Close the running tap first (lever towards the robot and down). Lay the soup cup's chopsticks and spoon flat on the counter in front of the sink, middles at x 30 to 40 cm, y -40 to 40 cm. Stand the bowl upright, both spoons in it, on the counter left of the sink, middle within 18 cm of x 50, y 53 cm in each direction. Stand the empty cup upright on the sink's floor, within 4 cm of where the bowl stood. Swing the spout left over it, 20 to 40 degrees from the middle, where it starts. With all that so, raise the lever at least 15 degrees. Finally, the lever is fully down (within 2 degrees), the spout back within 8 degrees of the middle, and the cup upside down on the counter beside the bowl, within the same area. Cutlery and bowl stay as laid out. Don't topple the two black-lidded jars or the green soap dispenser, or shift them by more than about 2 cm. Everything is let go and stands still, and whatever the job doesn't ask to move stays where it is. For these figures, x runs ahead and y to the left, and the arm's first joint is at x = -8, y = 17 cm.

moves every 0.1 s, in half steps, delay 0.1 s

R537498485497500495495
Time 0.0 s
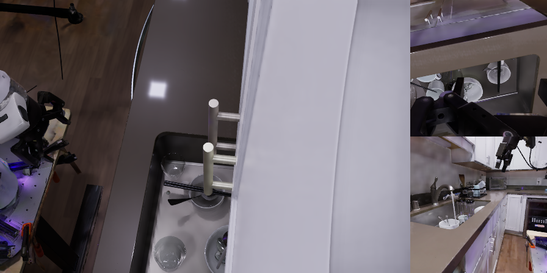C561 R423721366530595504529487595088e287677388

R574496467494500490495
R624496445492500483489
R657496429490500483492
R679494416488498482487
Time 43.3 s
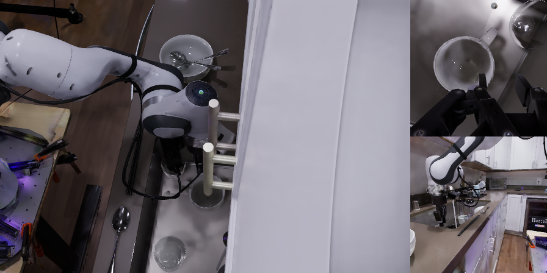C561 R498798387497600497473502596040e394673384

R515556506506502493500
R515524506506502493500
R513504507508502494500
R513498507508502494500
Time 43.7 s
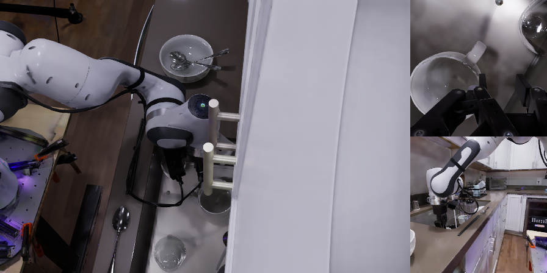C561 R498805387497600497473502596040e398677384

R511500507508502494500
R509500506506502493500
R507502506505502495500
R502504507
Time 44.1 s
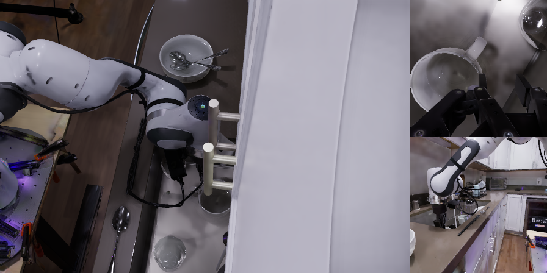C561 R500804387499600499473501596040e398677384

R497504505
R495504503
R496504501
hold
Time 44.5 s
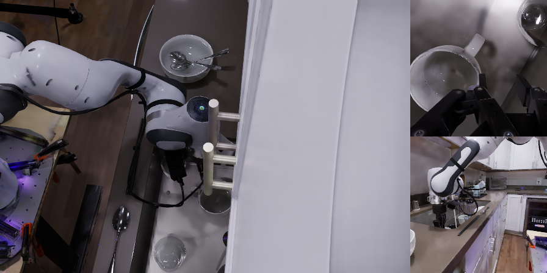C561 R500805388500600500474500596040e398677383

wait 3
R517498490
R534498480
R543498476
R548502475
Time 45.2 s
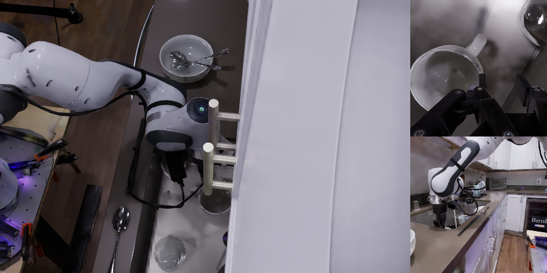C561 R502804386501600500474500596040e399678383

R535532484
R522562493
R515578500
R514584502
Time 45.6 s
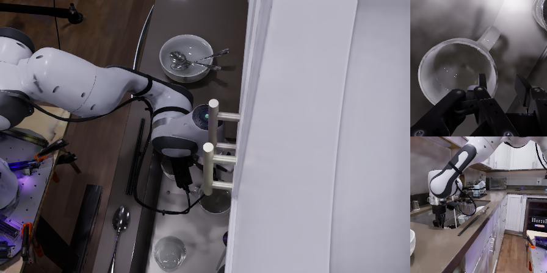C561 R504810383500600500474500597040e402681382

R516560502
R518534503
R518512501
R518498501
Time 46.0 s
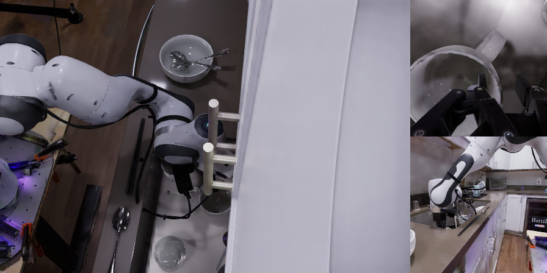C561 R504817383499600500474500596040e406685382

R516496502
R514498502
R510502502
R504504501
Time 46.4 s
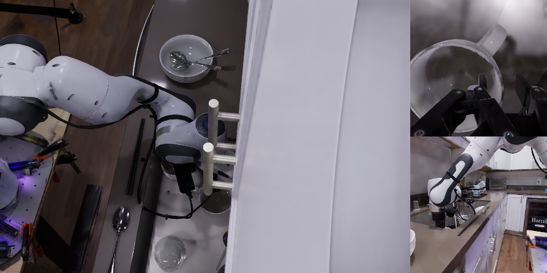C561 R506816384501600500474500596040e406686382

R500504500
hold
hold
R496498499
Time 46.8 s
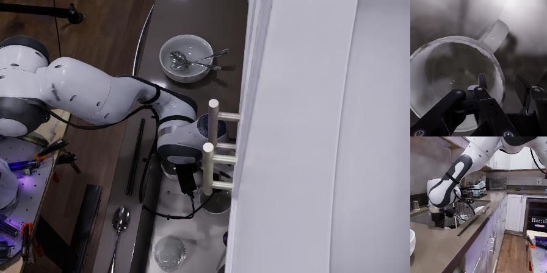C561 R507817384500600500474500596040e407687382

R496498499
R496498499
hold
hold
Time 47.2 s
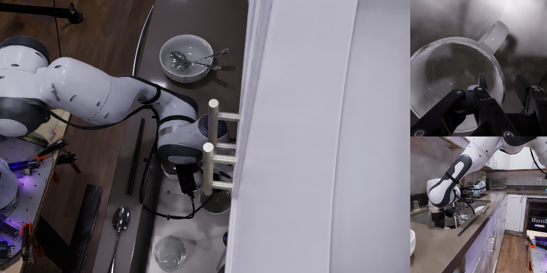C561 R506817384500600500474500596040e407687382

R498498500500500500461
R498498500500500500461
R498498500500500500464
R498500501500500500473
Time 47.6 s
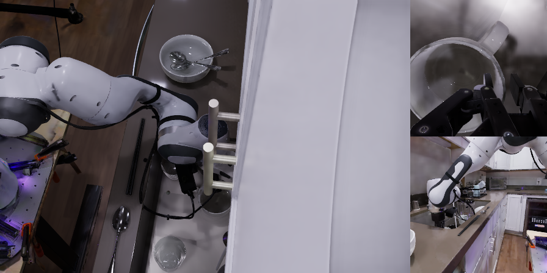C561 R506817384500600500474500596018e407687382

R498500501500500500482
R498500501500500500492
R498472501500500500495
R498444500500500500495
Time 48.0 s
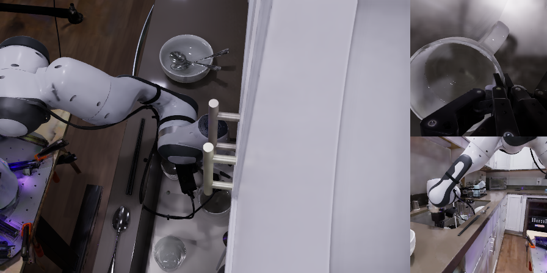C561 R506817384500600500474500596005e406686382

R505424481500500500495
R514406462
R535424410
R551448366
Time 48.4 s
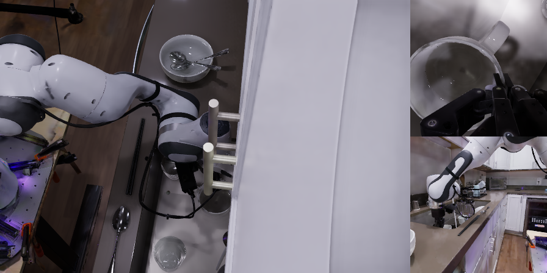C561 R507809380498600501473499596005e405685380

R564476331
R574496315
R571528343
R568552379
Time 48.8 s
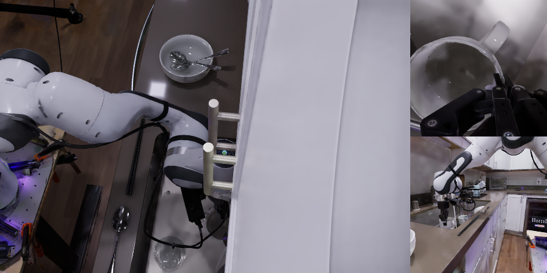C561 R513807354499600502474498597005e408689372

R554562435
R542564474
R534548496
R533534500
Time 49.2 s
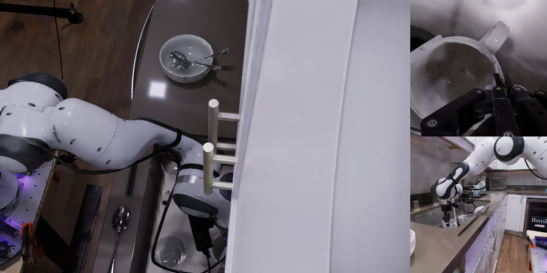C561 R516818346497600502474497597005e413697367

R532512498496500493495
R527508492495500495495
R522510493495500495495
R520510493495500495495
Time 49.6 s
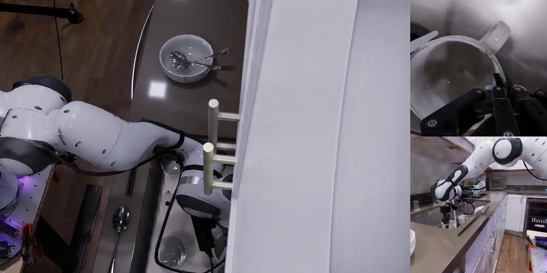C561 R517819347498600502474497596005e414700367

R518510492495500495495
R518510492495500495495
R518510492495500495495
R515510491
R511508490
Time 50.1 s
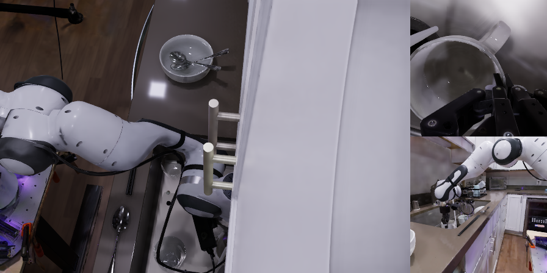C561 R519819347499600502473498596005e414700367

R505508489
R501508490
R499508489
R499508489
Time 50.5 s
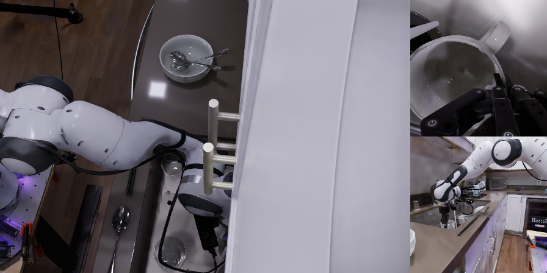C561 R520819347500600501473499596005e415701368

R497508489
R497508489
R497508489
R497508489
R497508489
R497508489
R497508489498502501535
R497508489498502501535
R496508491498502501533
R498500500500502502524
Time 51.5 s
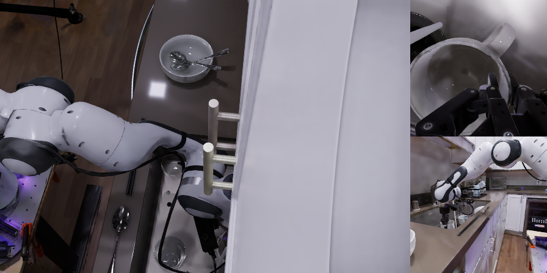C561 R520821345500600500474500596025e415701368

R498452508500500500515
R499408510502500500506
R494356515502504499500
R482318520503508497500
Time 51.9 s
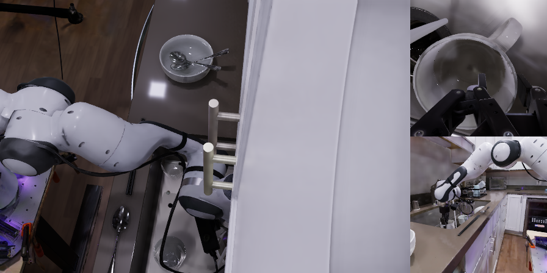C561 R523815344503600500474501596040e413699368

R472296530504516491512
R460292541505524487512
R446298550506528485517
R438304556508530484508
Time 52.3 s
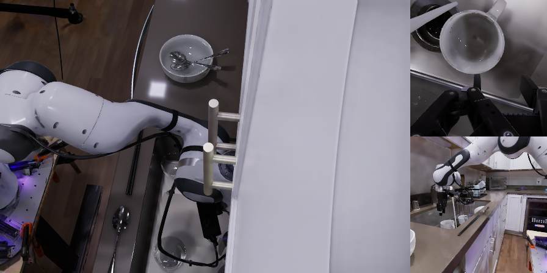C561 R527785346513599499483503598052e405686370

R438308550509532480516
R438312542508532475508
R440318509508534469516
R440324483506534462508
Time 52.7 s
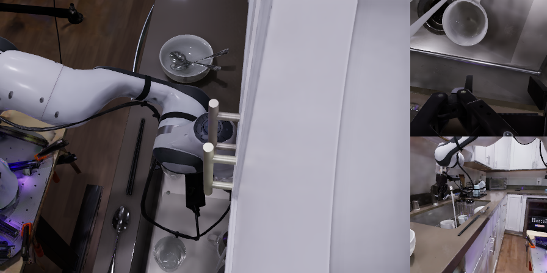C561 R525756351527596498499503600070e391672373

R440340443503534457516
R440354419501532455509
R449404392500524461509
R460448374500518469500
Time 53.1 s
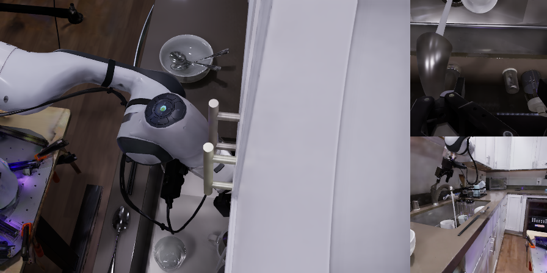C561 R522731337548587490516502599086e378664373

R482508392501510480500
R505548417501504488500
R528576456501498494500
R546590481
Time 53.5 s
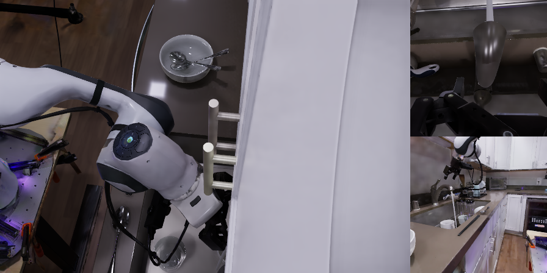C561 R522733320555582486523501597088e377664370

R549580496
R547564502
R532534504
R519512507
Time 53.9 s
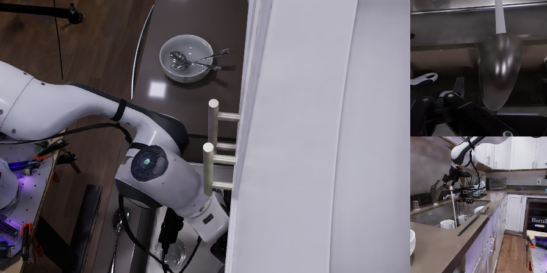C561 R528745319555582486523501597088e384668369

R509498506
R502492509
R499494510
R497496512504496499500
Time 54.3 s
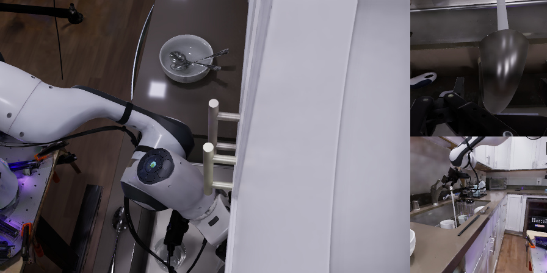C561 R530745318556582486522501597088e386669368

R496498509
R494498507
R495498505
R493498504
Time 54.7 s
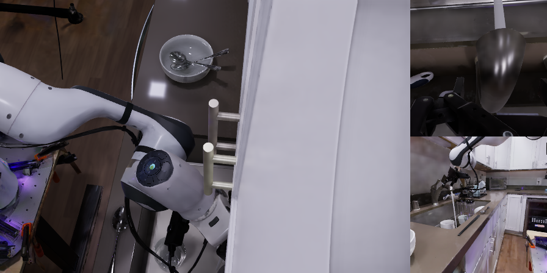C561 R530745319556582488521500598088e386669368

R493498504
R493498502
R493500502
R493502502
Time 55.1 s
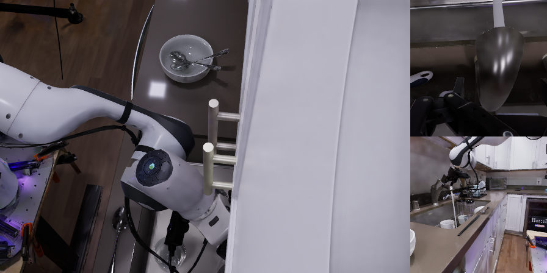C561 R530744319557582488521500598088e386669368

R493504502
R493504502
R493504502
R496502501
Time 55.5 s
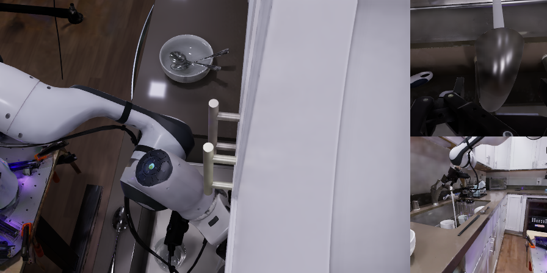C561 R529744319556582488521499598088e386669368

hold
hold
hold
R507500522498508500500
R515500547498518500500
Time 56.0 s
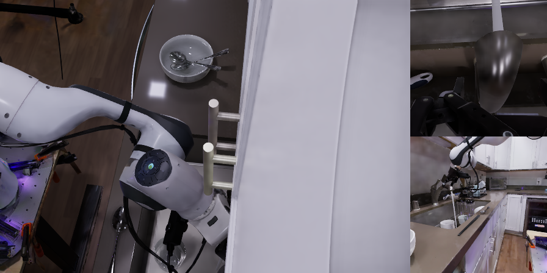C561 R529745320556582489521499598088e386669369

R525500564498532500500
R533498572498542500500
R537498565499546498500
R540500554499546498500
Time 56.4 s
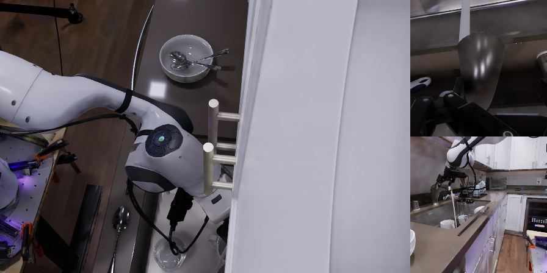C561 R531744331553583481536499593088e387669373

R542502536496542499500
R547500525496538499500
R549500517494534499500
R550500515494530499500
